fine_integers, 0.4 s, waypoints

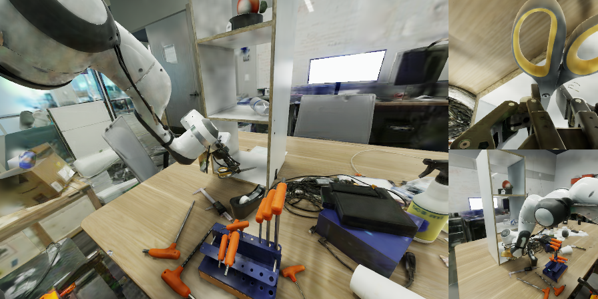R 758 60 67, 39 -37 -84, 69 72 0, 21. Camera 203 -278 479, 73 53 -42, 55 -83 -8
75847,6041,6750,9652,24124,-2812,2094

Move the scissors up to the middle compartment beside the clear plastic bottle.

67243,7531,22597,9656,24717,-2963,28
